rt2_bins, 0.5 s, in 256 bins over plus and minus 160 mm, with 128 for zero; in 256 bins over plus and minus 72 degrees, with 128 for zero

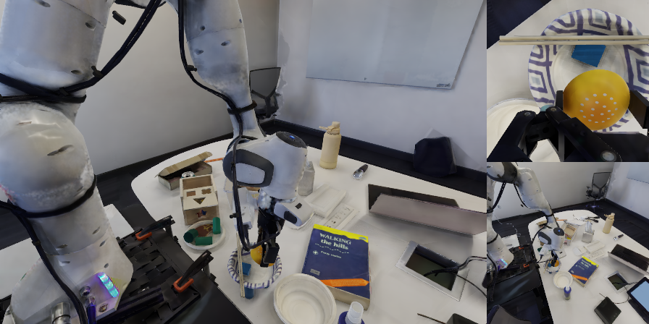R 347 -167 128, -13 12 -98, 66 75 1, 71. Camera -11 -470 647, 62 64 -45, 71 -71 -2

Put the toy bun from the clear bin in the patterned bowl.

0 123 133 112 127 128 129 167
